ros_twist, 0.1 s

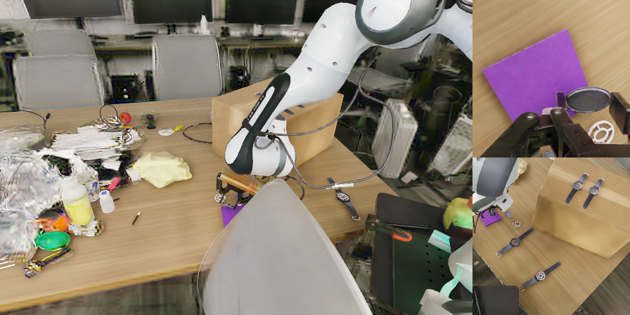R 625 -98 44, 33 11 -94, 92 19 35, 42. Camera 309 544 700, 35 -76 -55, -90 -43 3

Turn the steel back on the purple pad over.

twist: {linear: {x: -0.012, y: 0.007, z: 0.002}, angular: {x: 0.52, y: 0.04, z: -0.50}}
gripper: {position: 0.002}
